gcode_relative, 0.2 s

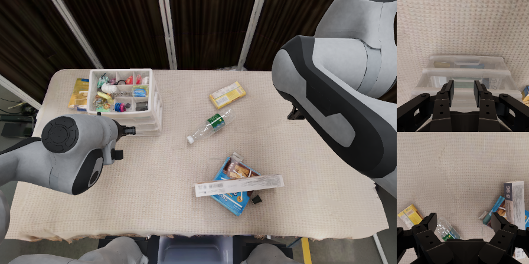R 464 -259 297, -2 -1 -100, -100 -1 2, 78. L 411 261 164, 40 1 -92, -7 100 -2, 30. Camera 150 -12 841, 37 2 -93, 5 -100 0

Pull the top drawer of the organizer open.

T1 G91 G1 X0.0 Y0.0 Z0.0 A0.0 B0.0 C0.0 S78.0
T2 G91 G1 X-0.3 Y0.1 Z0.2 A0.0 B0.1 C0.2 S29.7
